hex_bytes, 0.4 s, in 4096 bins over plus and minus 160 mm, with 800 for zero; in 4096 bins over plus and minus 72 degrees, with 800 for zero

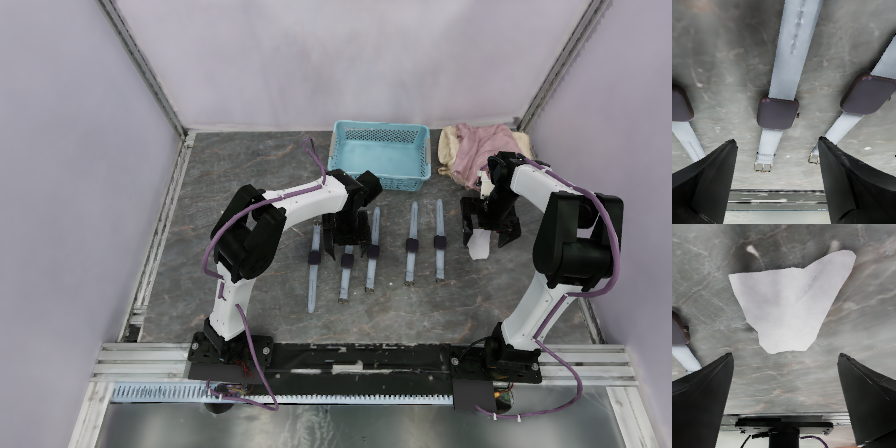R 373 827 419, 0 100 -1, 99 0 -10, 86. L 7 825 385, 0 100 0, 100 0 9, 68. Camera 869, -3 87 50, 100 3 0

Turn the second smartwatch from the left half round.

7F98018008008008000007F67FE82680280980336B
